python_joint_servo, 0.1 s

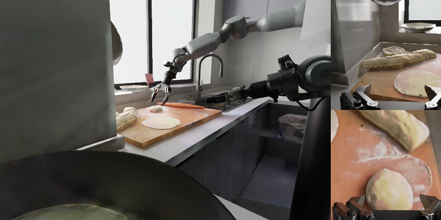R joints 24 71 -95 36 70 -16 -43, 744 -119 67, 30 38 -88, 90 -42 12, 89. L joints 99 -74 -34 -129 -11 17 1, 413 218 157, 95 -12 -28, -13 -99 -1, 89. Camera 361 830 253, 32 -92 -22, -94 -33 0
right.servo_j([0.417, 1.232, -1.657, 0.634, 1.219, -0.281, -0.748])
right.gripper.move(0.089)
left.servo_j([1.722, -1.299, -0.591, -2.248, -0.188, 0.297, 0.011])
left.gripper.move(0.089)

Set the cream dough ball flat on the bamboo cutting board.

right.servo_j([0.369, 1.280, -1.655, 0.556, 1.221, -0.265, -0.756])
